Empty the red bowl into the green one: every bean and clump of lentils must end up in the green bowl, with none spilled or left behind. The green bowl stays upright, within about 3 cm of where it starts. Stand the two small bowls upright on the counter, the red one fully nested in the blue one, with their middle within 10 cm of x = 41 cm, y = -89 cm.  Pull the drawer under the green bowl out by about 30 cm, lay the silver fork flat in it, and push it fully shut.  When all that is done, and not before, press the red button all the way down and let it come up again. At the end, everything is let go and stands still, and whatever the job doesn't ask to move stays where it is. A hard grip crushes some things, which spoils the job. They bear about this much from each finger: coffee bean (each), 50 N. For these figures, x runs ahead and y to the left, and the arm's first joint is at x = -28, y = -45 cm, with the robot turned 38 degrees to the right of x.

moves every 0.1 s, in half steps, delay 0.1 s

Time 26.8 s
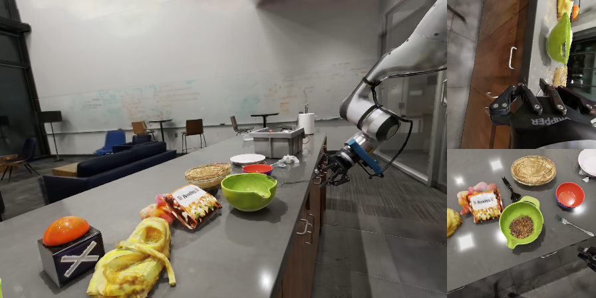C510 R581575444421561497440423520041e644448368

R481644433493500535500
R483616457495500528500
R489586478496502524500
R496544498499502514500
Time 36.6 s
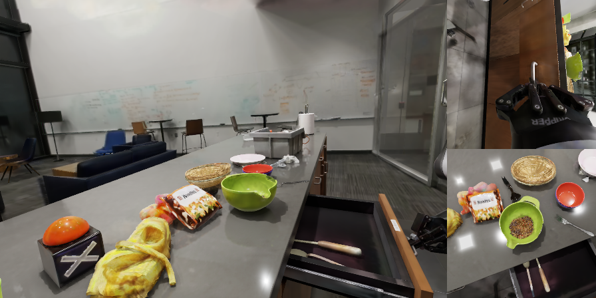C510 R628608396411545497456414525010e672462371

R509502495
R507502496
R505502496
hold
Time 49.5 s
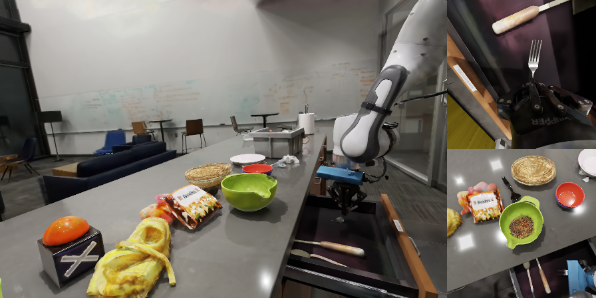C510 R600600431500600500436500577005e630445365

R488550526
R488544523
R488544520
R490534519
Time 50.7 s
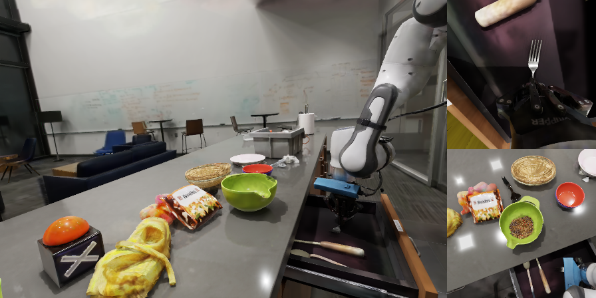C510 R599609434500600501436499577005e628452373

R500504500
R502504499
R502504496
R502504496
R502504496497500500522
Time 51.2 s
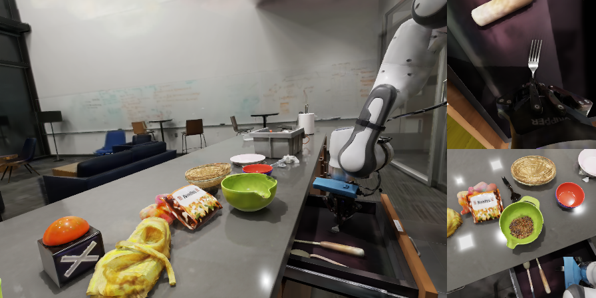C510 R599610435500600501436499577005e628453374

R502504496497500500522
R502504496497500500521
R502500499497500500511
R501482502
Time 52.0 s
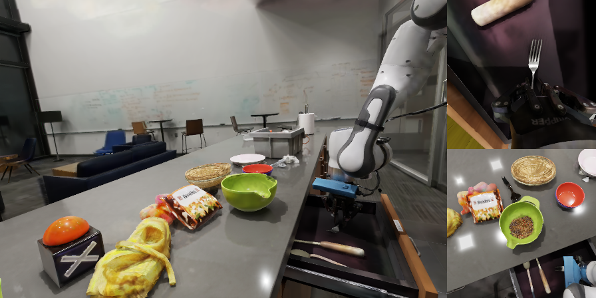C510 R598609435500600500436500577027e628452373

R524342482504494505500
R556340458510488512500
R587348435514484517500
R609390422517482520474
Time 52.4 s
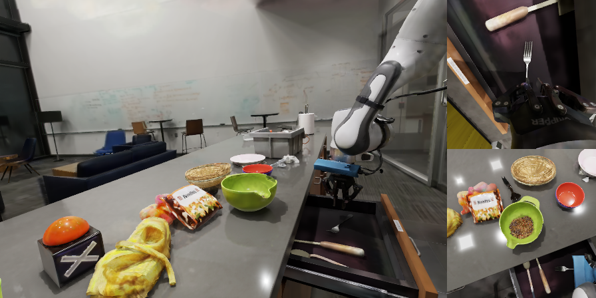C510 R600591437495600502434495575027e632443361

R612428422518482516474
R630458418527478519476
R643480415532474526486
R664490413537470532500e503476419
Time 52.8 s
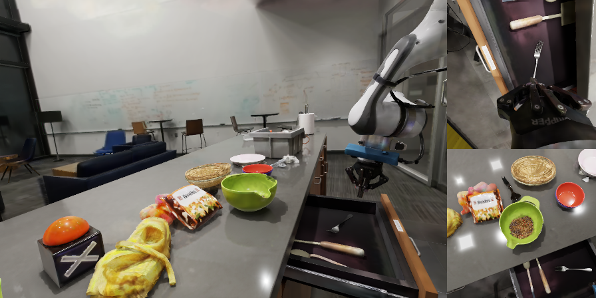C510 R614581429482598507430482569002e634435345

R681502411544468537500e524484441
R694512408547466541500e547490463
R671540418547466541500e570504506
R644564429549468543500e592522545
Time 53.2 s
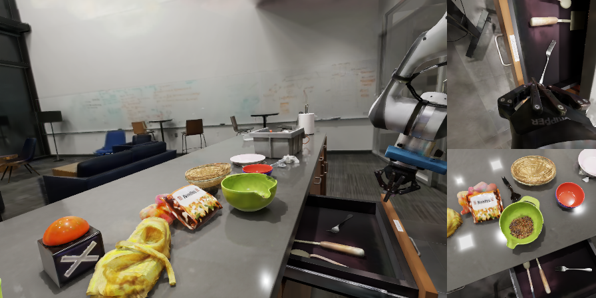C510 R631584420470594513427468560000e636434341

R601594452545472538500e606544586
R564624473540476532500e617566621
R530628493532484523500e606574630
R505618512523488515500e590578623
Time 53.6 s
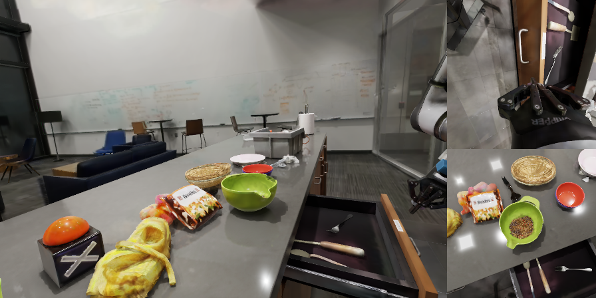C510 R644592412453585523427448545000e645436347

R486588524512494508500
R476554533508496504500
R471526534508500501500
R470510533507502499500
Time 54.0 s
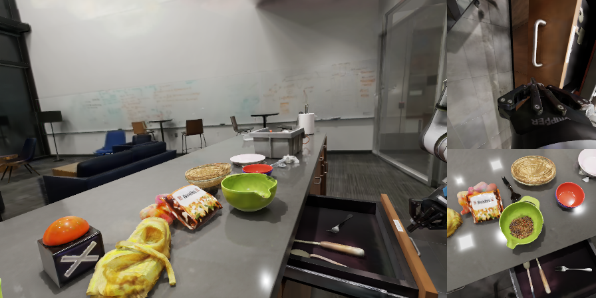C510 R642606413447581524429442539000e655446362

R469506526506502498500
R471506522505502496500
R473508520505502493500
R474510519504502492500
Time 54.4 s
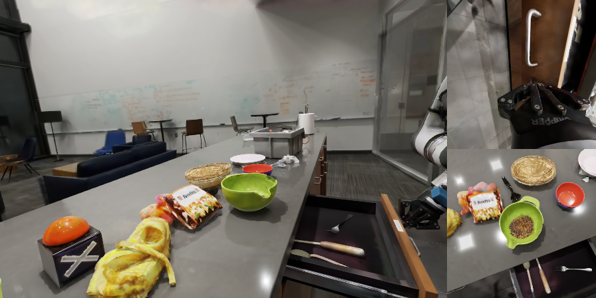C510 R637608417445580526430440538000e655448365

R461508525503500497500
R449506529
R424504543504498505500
R403502552504498507500
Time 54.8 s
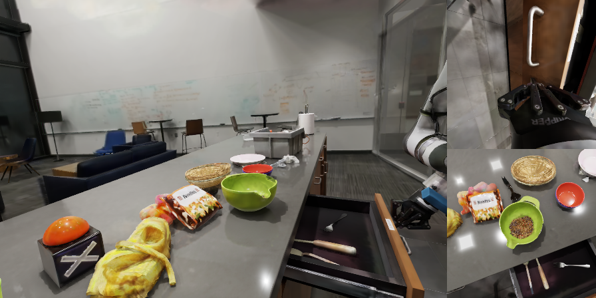C510 R631609420445579526430439537000e654449367

R385500562505498512500
R373500567504498515500
R370500569503498516500
R369500568501498517500
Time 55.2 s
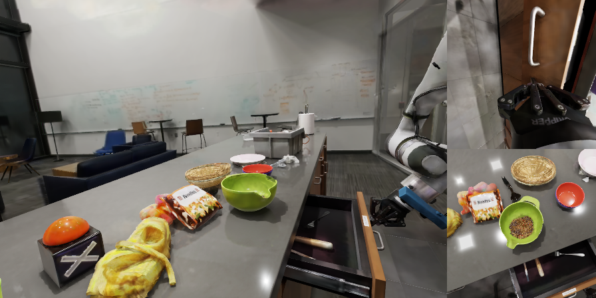C510 R616609428439575526432434534000e651453372

R370498569503498519500e465536542
R372498568503500519500e465538542
R372498568503500519500
R372498568503500519500
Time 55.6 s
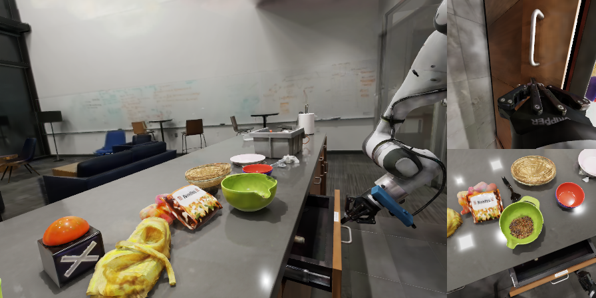C510 R598609438433570524437429531000e647458378

R379496567503500519500
R385496565503500519500
R409496553502502514500
R429496543502502512500
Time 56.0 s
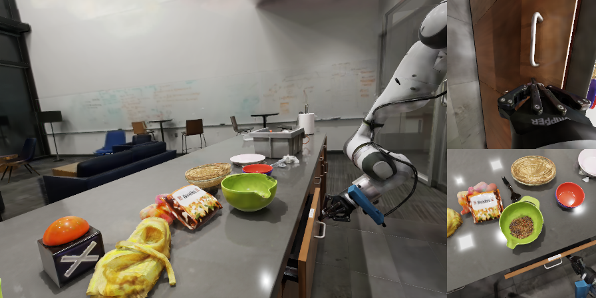C510 R581609446426564522442424528000e643464383

R447496534501504507500
R459494529501506504500
R465494527500506503500
R465494527500506500500
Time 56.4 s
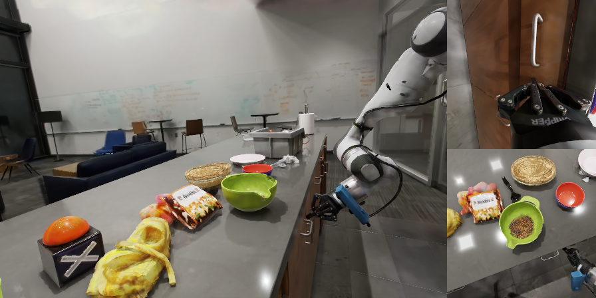C510 R573609450424561522445421528000e641468386

R463494528500506500500
R461494528500506497500
R461494528500506497500e471504503
R455490530500506500500
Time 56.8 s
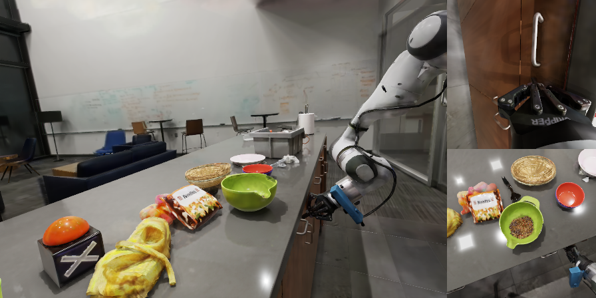C510 R570610452424561522445422528000e639469387

R455488530501506502500
R455486530503506503500
R453484528503506503500
R453482528503506503500
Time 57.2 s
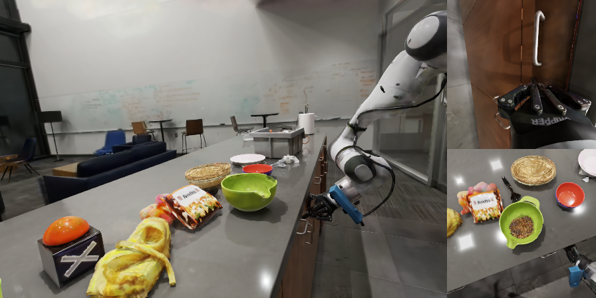C510 R570611452425563521444423529000e638469388

R453482528503504503500
R453482528504504505500
R453482528504504505500
R453482528504504505500
R467478520504504505500
R480474514504504505500
R513464497504504505500
R543456480504504505500
R575442461503504503500
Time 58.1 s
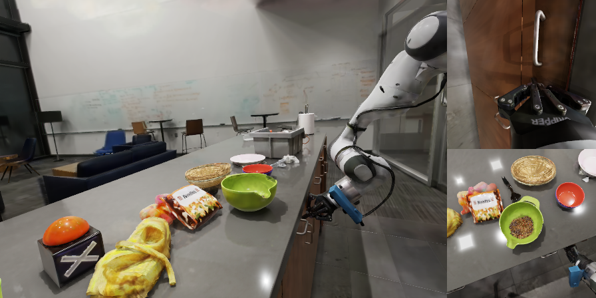C510 R570611452425563522444423529000e638469387

R602430441500502500500
R592400423496494493500
R569372411493486485500
R530340405485478476500
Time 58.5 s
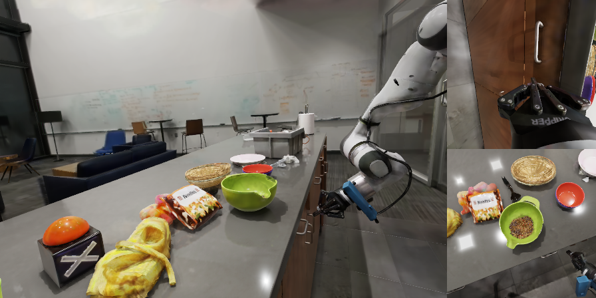C510 R581605448425562521444423530000e642462382

R501318401482474469500
R482308398481472464500
R474308394481472461500
R464320392482476463500
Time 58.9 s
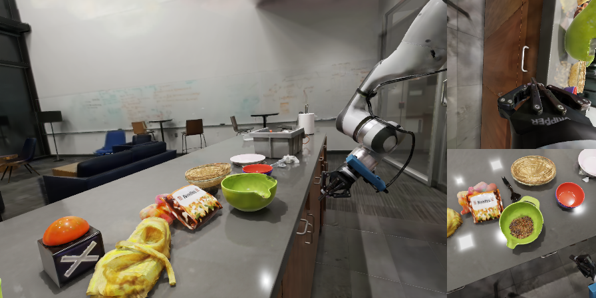C510 R580583439431572504431433527000e637445365

R457334392483480464500
R437356396487484469500
R421374402491488474500
R398400408496492480500
